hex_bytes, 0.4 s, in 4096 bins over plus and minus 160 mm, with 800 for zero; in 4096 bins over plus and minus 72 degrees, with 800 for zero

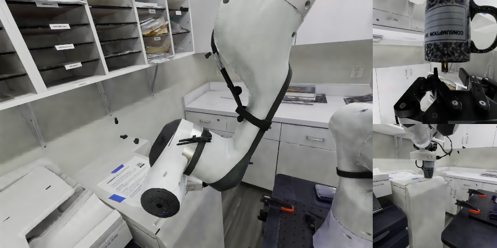R -73 333 545, 2 24 97, -100 -1 2, 50. Camera 518, -6 45 89, 99 12 0

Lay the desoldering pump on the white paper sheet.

8008017E88008017FE6C6
